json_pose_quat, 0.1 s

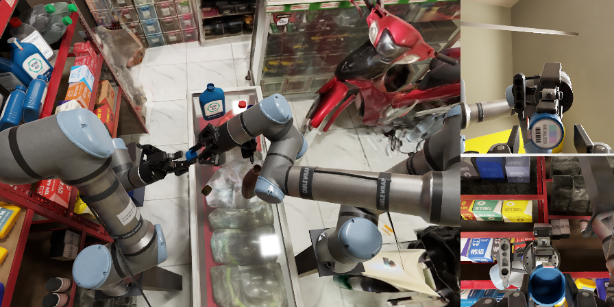R 281 78 307, 0 77 -64, -100 0 0, 37. L 282 104 291, 0 -87 50, -1 50 87, 57. Camera -113 -11 1025, 47 -3 -88, -9 -100 -2
{"right": {"position": [0.281, 0.078, 0.307], "rotation": [0.299, -0.642, 0.640, 0.299], "gripper": 0.037}, "left": {"position": [0.282, 0.104, 0.291], "rotation": [0.866, 0.500, -0.001, 0.004], "gripper": 0.057}}

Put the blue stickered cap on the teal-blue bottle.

{"right": {"rotation": [0.299, -0.641, 0.640, 0.299], "gripper": 0.000}, "left": {"position": [0.282, 0.100, 0.293], "rotation": [0.866, 0.500, -0.001, 0.002], "gripper": 0.058}}
